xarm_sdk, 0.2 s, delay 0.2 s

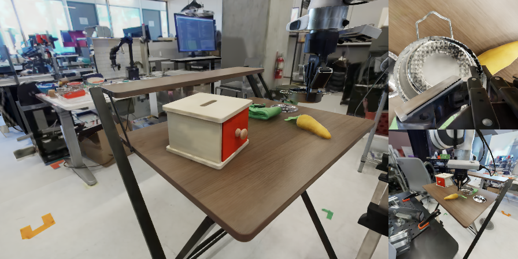R 560 -83 85, -1 3 -100, -61 79 3, 9. Camera 354 550 235, 69 -62 -38, -68 -73 -3
arm.set_servo_cartesian([559.5, -83.3, 84.8, 178.3, 0.7, -142.5])
arm.set_gripper_position(87)

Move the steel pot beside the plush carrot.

arm.set_servo_cartesian([555.5, -9.7, 95.5, 179.8, 0.0, -150.5])
arm.set_gripper_position(0)
